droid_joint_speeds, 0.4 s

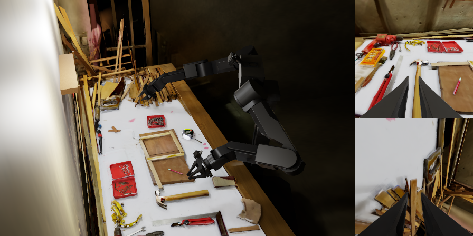R joints -57 31 62 -50 17 30 16, 674 -308 81, 74 0 -67, 67 1 74, 28. L joints -51 -55 17 131 61 47 -12, 252 475 161, 78 36 -51, 42 -91 1, 19. Camera 153 1562 1228, 12 -82 -56, -99 -14 0

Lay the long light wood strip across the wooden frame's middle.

[-0.07, -0.15, 0.01, 0.25, 0.00, 0.06, -0.01, 0.72, -0.01, 0.01, 0.00, 0.00, 0.00, -0.01, 0.01, 0.80]
